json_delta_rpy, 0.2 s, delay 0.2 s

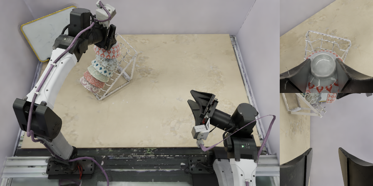R 189 -180 281, 51 85 -10, 19 0 98, 50. L 457 133 313, 73 -50 -47, -58 -81 -5, 47. Camera -165 15 963, 48 -1 -87, 0 -100 1

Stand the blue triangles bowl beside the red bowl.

{"left": {"position": {"x": 1.0, "y": 1.6, "z": -5.5}, "rotation": {"roll": 0.2, "pitch": -0.1, "yaw": 0.0}, "grip": 0.04}}
